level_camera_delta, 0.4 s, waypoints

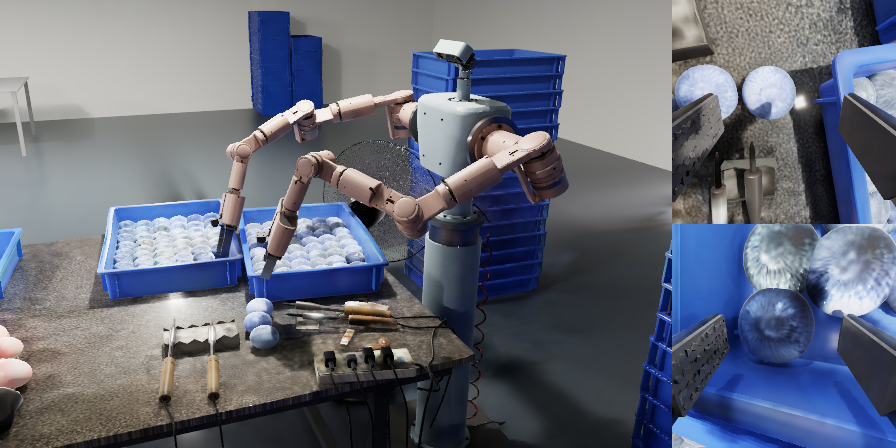R -364 765 1847, -20 92 -34, -35 26 90, 70. L -191 700 1579, -36 92 16, -2 -18 98, 73. Camera 864, 0 34 94, 100 0 0

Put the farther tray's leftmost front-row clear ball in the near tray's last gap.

R500510497500500499501 L501503500500500500501
